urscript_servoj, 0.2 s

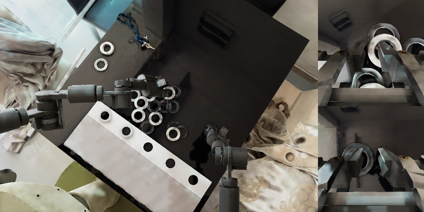R joints -31 67 35 -69 43 79 36, 607 -309 24, 38 0 -93, -2 -100 -1, 28. L joints -138 -109 148 -42 -20 55 -22, 648 12 21, 44 -30 -85, -56 -83 0, 24. Camera 365 -145 1202, 16 11 -98, 58 -82 0
servoj([-0.5352, 1.1659, 0.6109, -1.1983, 0.7511, 1.3845, 0.6234]) # right
rq_move(163) # right
servoj([-2.4029, -1.9066, 2.5863, -0.7410, -0.3434, 0.9654, -0.3819]) # left
rq_move(177) # left

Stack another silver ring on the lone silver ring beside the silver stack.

rq_move(154) # right
rq_move(195) # left
